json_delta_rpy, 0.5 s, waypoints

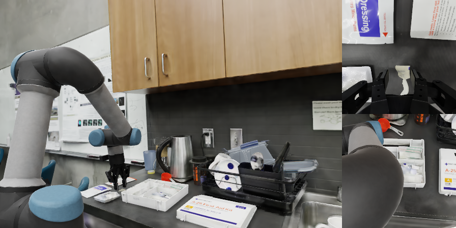R 422 279 28, 1 -13 -99, 100 0 1, 40. Camera -244 -557 379, 80 60 -1, 60 -80 -5

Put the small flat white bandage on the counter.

{"arm": {"position": {"x": -7.0, "y": -75.5, "z": 73.0}, "rotation": {"roll": 2.0, "pitch": 0.4, "yaw": 1.7}}}
